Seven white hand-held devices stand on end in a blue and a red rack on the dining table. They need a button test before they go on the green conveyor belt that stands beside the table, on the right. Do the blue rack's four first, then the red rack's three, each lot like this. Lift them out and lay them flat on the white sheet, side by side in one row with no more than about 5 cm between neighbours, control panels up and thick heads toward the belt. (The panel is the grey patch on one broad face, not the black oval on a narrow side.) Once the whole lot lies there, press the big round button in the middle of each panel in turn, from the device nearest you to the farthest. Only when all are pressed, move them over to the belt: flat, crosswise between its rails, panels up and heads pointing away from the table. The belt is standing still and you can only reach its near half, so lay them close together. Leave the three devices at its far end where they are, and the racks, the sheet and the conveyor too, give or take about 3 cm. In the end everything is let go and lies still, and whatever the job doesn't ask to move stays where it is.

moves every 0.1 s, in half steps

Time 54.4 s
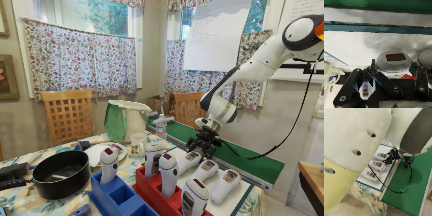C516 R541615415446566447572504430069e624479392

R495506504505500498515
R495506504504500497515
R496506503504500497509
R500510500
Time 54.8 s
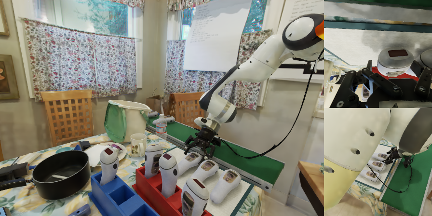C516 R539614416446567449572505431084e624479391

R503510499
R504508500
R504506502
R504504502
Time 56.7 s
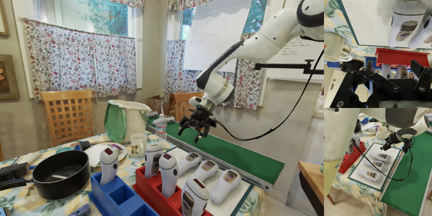C516 R527587416447568450572506431084e622463382

R346438449504492493500
R347444452505492494500
R351448452507494495500
R353450448507494495500
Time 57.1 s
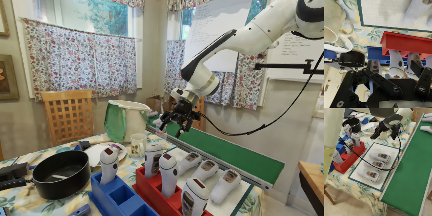C516 R505577405450571450575506434084e612463376

R357452441507494495500
R359456433507494495500
R362458423507494495500
R365458418507496495500
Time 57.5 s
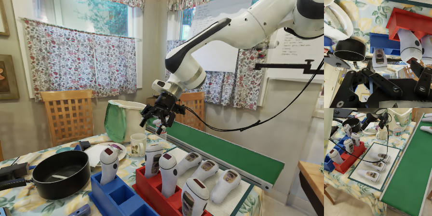C516 R485568392454574450578507438084e604464369

R376462417507496495500
R385464418507496495500
R407488436505496496500
R424512451505496496500
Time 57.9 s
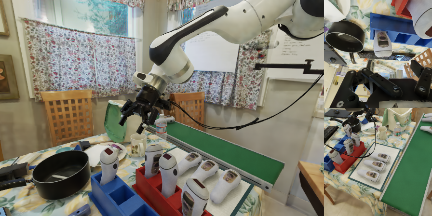C516 R470562376457576451581507441084e597466362

R445548476505498496500
R459576492505500496500
R469576507
R474566511
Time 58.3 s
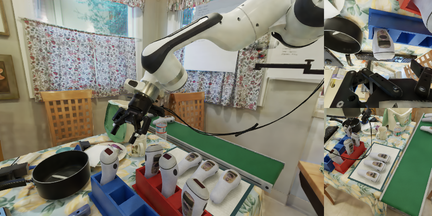C516 R466569371459577451581506442084e593471360

R478540516
R482520518
R485508519
R488504519
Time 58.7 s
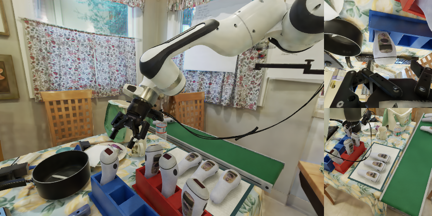C516 R464572371459577451581506442084e592474360

R489506517
R492508516
R491508513
R494506508
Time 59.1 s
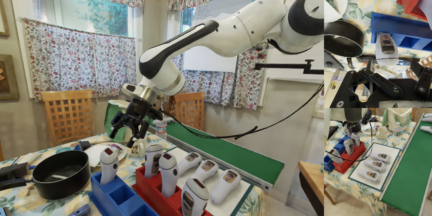C516 R464573373459578452581507442084e591475361

R495504504
hold
R499498497
R500496496
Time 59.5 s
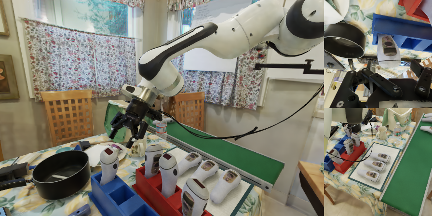C516 R463574374459578453581507441084e591477361

R501496494
R503496495
R505498496
R504498497
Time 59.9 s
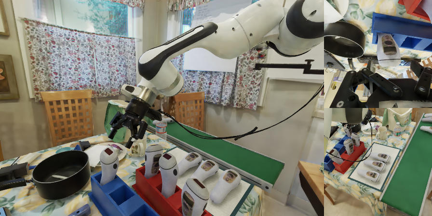C516 R463573373459578452581507442084e591477361

R504498500
R504498500
R504498500
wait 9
R497510494501494503500
R490522488503490504500
R479542475502488505500
R465562468503490506500
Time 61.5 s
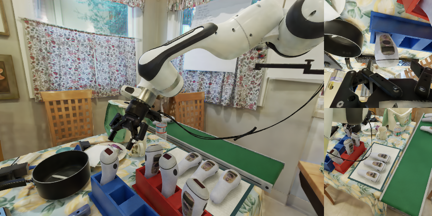C516 R463575370461577451583506444084e590478361

R458572464502492505500
R450576467503496506500
R449564476503498506500
R451550486505500507500
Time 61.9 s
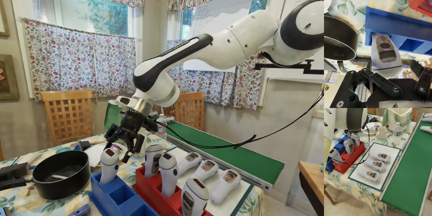C516 R460583364462577449584506446084e587484359

R459534497505500507500
R466524505505500507500
R473516508503500506500
R475514509503502506500
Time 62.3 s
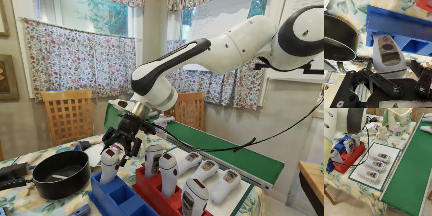C516 R459585364462577449584506447084e586488359

R476512508504500505460
R478514507504500505460
R480512503504500505460
R485510503503500504460
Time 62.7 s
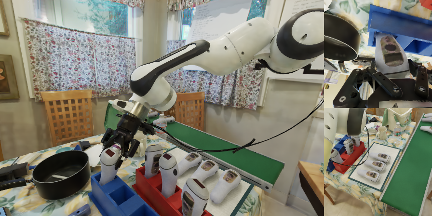C516 R457586364461577449584507447070e586489358

R489510503504500502460
R489512503504500502460
R489512503504500502460
R489512503
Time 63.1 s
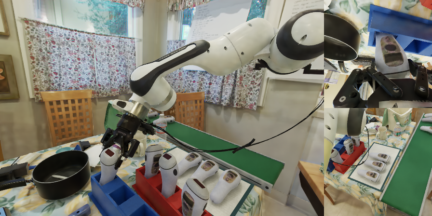C516 R457585364461577449584507447070e586489358

R489512503
R491512504
R491512504
R491500504
R491488504
R491454504
R491418504
R491372504
